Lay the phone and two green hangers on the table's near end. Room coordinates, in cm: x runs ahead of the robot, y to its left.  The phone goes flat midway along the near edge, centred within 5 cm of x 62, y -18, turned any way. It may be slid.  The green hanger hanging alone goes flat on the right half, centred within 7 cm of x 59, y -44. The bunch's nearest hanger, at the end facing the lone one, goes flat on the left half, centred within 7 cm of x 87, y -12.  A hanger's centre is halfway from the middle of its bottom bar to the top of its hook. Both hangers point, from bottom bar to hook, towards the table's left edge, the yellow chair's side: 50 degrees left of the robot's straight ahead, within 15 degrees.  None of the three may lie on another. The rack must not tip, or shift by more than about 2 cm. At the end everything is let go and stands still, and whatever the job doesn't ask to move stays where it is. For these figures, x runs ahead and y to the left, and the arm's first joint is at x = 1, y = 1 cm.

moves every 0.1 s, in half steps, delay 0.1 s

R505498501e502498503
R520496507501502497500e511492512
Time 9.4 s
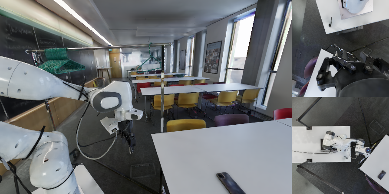C517 R471610372503600492443508582088e370517317

R545492514503504494500e524482526
R576486524505506488500e541470543
R608482528505508485500e561458562
R638482532506512483500e581450582
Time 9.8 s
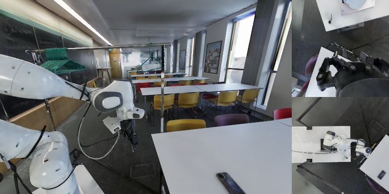C517 R478609375508600495444509583088e373514320

R666484537505512481500e604446597
R689492542507514480500e629446609
R708502545508514477500e650454615
R726514546509514476500e671466614
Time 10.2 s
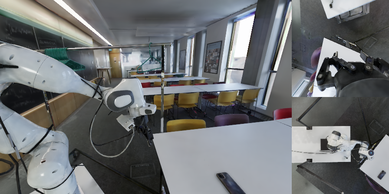C517 R502606380521598499450511586088e386509331

R739528544511514475500e688482612
R748542539513514474500e703500603
R752558531515512473500e714522592
R755572523516512472500e717544579
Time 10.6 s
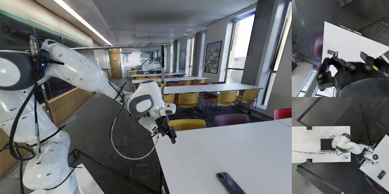C517 R535610385536593504457512590088e410507344

R751586512516512472500e718566564
R741598499518512471500e715586546
R727608486520512470500e705604528
R711614474522514469500e693620512
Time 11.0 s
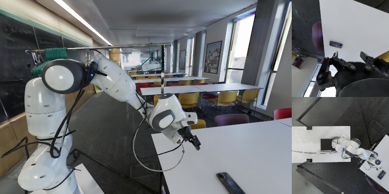C517 R568623385550586509465510593088e438516352

R692616465520514470500e676630499
R670616456520514470500e656638487
R650612452520514470500e638640479
R629604447518514471500e616638473
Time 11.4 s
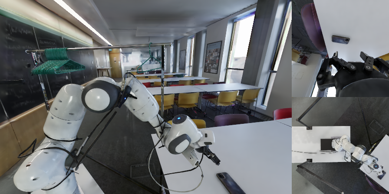C517 R591641378562577512473506596088e461532352

R607594446517514474500e596630471
R589580450516512475500e577618470
R571564455513512479500e560602473
R556546466511510482500e543582475
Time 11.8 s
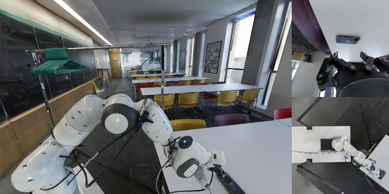C517 R602655369571569513481501598088e473548349

R543526478506506487500e529558481
R531508489503502489500e516536488
R525496495502500492500
R519492496
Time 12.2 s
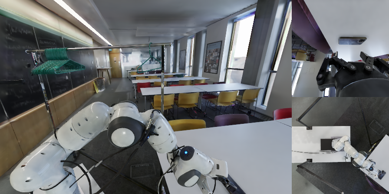C517 R606660366574566513484499599088e477555347

R514492497
R511494496
R511494496
R509496495
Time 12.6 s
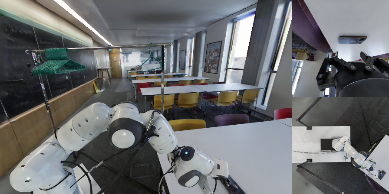C517 R607659366575565513484499599088e477556346

R507498496
hold
hold
hold
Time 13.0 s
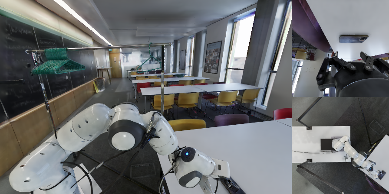C517 R608658366576564513484499599088e478556345

hold
hold
hold
R515512510498502501462
R530522520498502501462
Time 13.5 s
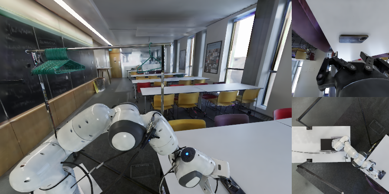C517 R608658366576564513484499599085e478558346

R551538533498502501465
R566550543497502502476
R567550540497504502485
R574550541497504502495
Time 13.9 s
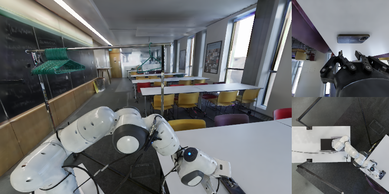C517 R614663370576564512485498599050e480565350

R580550544
R578546541
R573544535499504498500
R564544528
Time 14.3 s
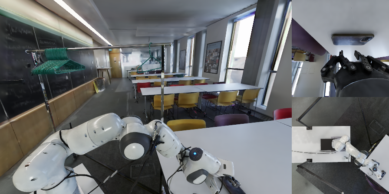C517 R623670375575565511486499599050e482578355

R554538522
R545534518
R537528516
R530522513
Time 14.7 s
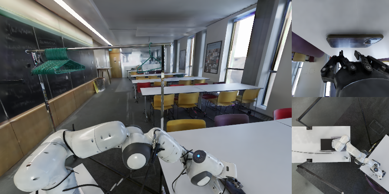C517 R629676377576564511487499599050e482591356

R523520512
R519518512
R514516513
R510518513
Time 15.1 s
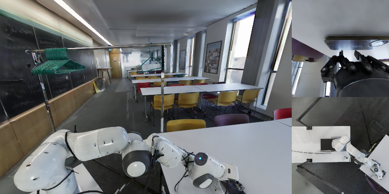C517 R631679377576564511487499599050e482599356

R507520512
R505518513
R502516512
R500514512
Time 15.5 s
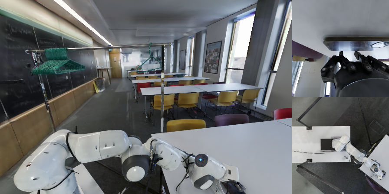C517 R633680377577563511487499599050e481604356

R498514513499502505500
R497512511499502505500
R497512511
R497510506
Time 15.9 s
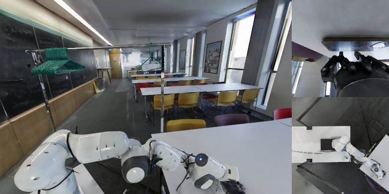C517 R633680378577564510487500599050e480606356

R497508502
R496508498
R496508498
R496508498
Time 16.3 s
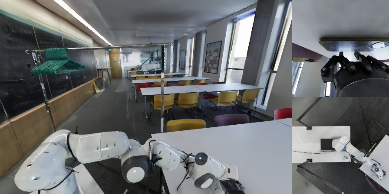C517 R633680379577564510488500599050e480606357

R496506498
R496508498
R496506498
R496506498
R496506498
R496506498
R490508494499502505500
R483510494498502508500
R477510492498504513500
R472510491497506515500
R469510490498506517500
R466510489497508520500
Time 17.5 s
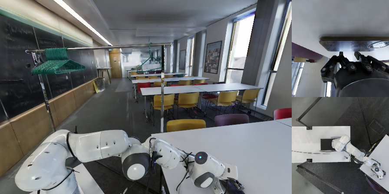C517 R632680378575565508490500599050e481603358

R464510489498508522500
R462510490498508522500
R459510489498508522500
R459510489498508522500
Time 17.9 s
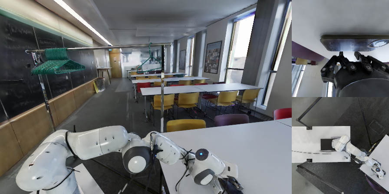C517 R630681378571570506493499600050e481598359

R457510490498508522500
R456510491498510522500
R456510491498510522500
R454510492498508522500
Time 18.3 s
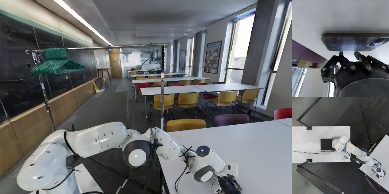C517 R627681377566575503497499600050e481593361

R452510493498508522500
R451510491498508522500
R449510492499508523500
R448510493499508523500
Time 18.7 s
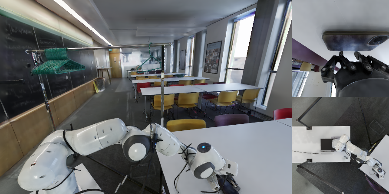C517 R624681376561580500501499600050e481588363

R446510494499508523500
R444510495500510521500
R440510495500510521500
R438510496500510521500
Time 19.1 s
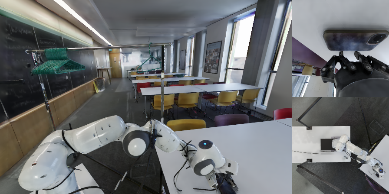C517 R621681375555584498505499600050e481584364

R436510497500510521500
R435510498501510522500
R437510499501510522500
R437510499501508522500
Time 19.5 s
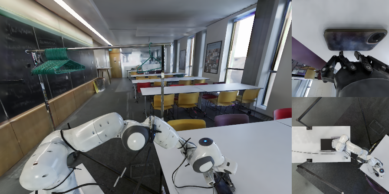C517 R617681375548587495510499599050e480580365

R440510500501508522500
R441510501501506522500
R441510501501506522500
R442510503501506522500
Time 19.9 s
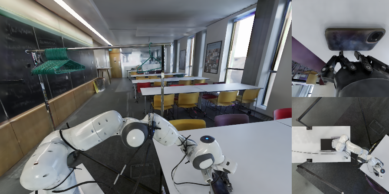C517 R612682375541591494515500599050e480577366

R440510504504508523500
R440510504504508523500
R440510504503506521500
R441510506503506521500
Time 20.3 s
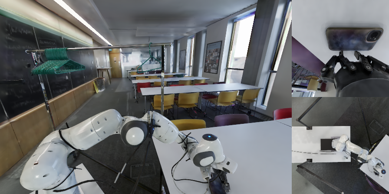C517 R608682374533594494519500598050e479575366

R437510506503508521500
R433510508504508519500
R425510510503510514500
R419508512502512512500
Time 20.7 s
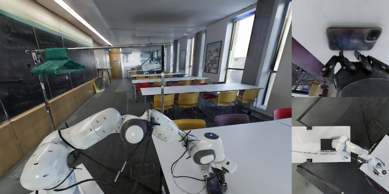C517 R604682374527596494525499597050e479573366

R411508514500514509500
R500500500500500500500
R500500500500500500500
R504500500
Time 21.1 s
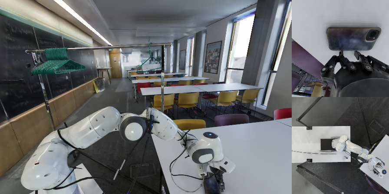C517 R602682375526596493527500596050e478572367

R504500500
R497498506501500502500
R490496510504500502500
R478496515504502502500
R468496516504504502500
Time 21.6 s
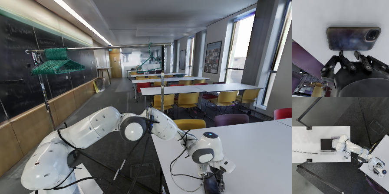C517 R602682375525597493528500596050e478572368

R455496519502506503500
R443496521502508503500
R434496521502508503500
R430496522503508501500
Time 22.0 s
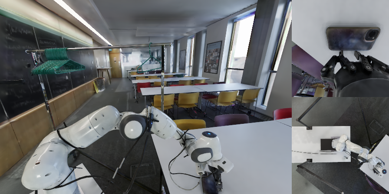C517 R599682376524597492533500595050e477569369

R427496521503508501500
R424496520503510501500
R422496521503510501500
R422496521503510501500
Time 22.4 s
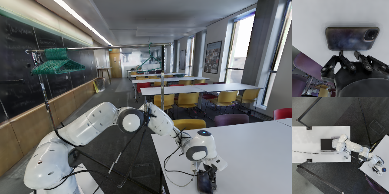C517 R592682378523597491538500592050e475565372

R422496521502512499500
R500500500500500500500
R500500500500500500500
R504500500
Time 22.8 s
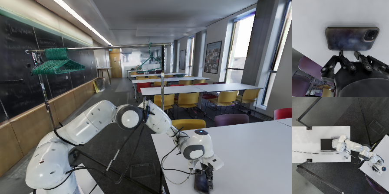C517 R591682378522597490541500591050e473563374

R504500500
R504500500
R506476499
R508450498
R505440497502482499538
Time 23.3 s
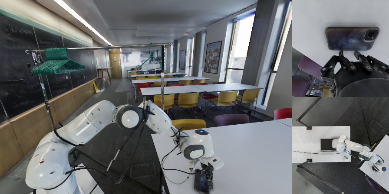C517 R591682378522597489541501591050e473563373

R500434500502466496538
R490438503502454496535
R478446506504446495525
R474452508506442494516
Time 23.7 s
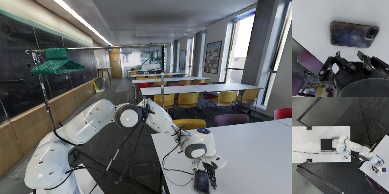C517 R592677377523597493526501597080e473559370

R471456510505440493507
R469456511505440493500
R469454511504438491500
R470452512504438491500
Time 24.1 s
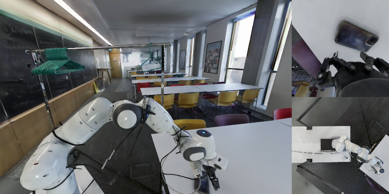C517 R589676376524597502499499600087e473554364

R470450512505438488500
R470450512505438488500
R469450511503438489500
R471450510503438489500
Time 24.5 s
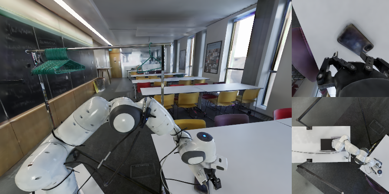C517 R586675377524596512471496595087e474550356

R471450510502438487500
R473450509502440487500
R473452509502440487500
R471452510500440488500
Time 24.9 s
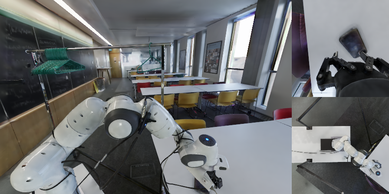C517 R583673377521596520445494584087e473548347

R470454508500438488500
R468454509499438489500
R468454509499440489500
R474456508500454491500
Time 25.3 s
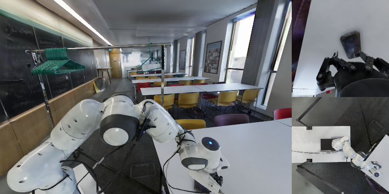C517 R581671377518594528425495565087e473547340

R474458508500456491500
R474458508498454492500
R474460508498458492500
R478462506498462492500
